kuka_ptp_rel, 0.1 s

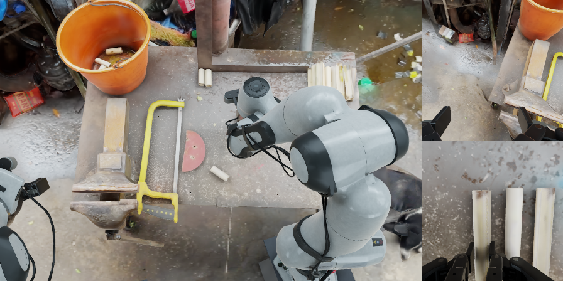R joints -16 13 18 -149 -11 161 16, 434 -269 26, 0 0 -100, -7 -100 0, 23. L joints 3 -64 7 -160 2 123 6, 344 355 397, 47 -2 -88, 1 -100 3, 90. Camera 3 -8 1372, 31 -10 -95, -30 -95 0

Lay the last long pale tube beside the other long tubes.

R: GRIP(0.0)
